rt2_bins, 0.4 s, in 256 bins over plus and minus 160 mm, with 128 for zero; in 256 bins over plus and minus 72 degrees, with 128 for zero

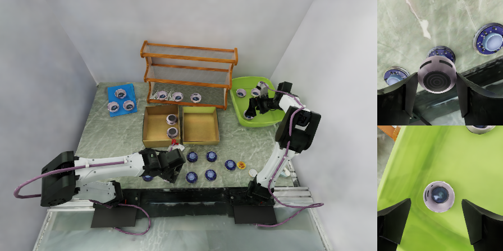R 459 -389 74, 54 46 -70, 52 -84 -15, 87. L 103 78 59, 32 -20 -93, -47 -88 3, 64. Camera -129 6 854, 53 -3 -85, -2 -100 2

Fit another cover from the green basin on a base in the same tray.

0 129 129 112 128 128 128 0 128 125 113 132 130 128 111
